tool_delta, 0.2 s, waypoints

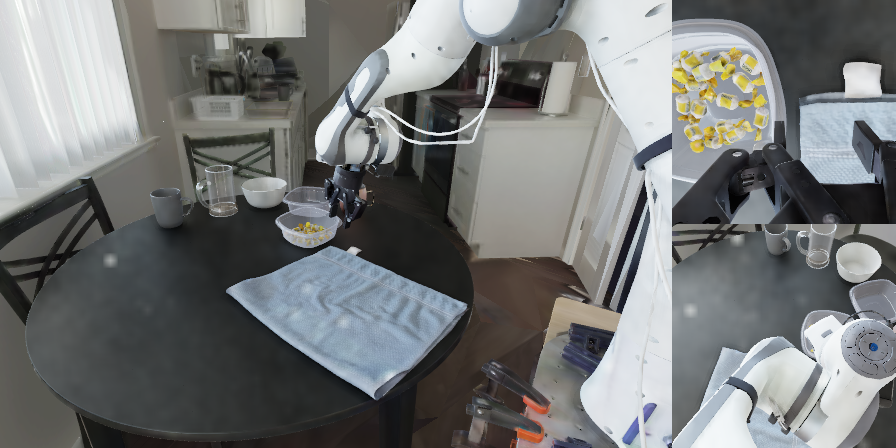R 9 410 950, -18 96 20, 64 27 -72, 53. Camera 507, 0 41 91, 100 0 0

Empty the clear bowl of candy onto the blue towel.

R499479512500497495499
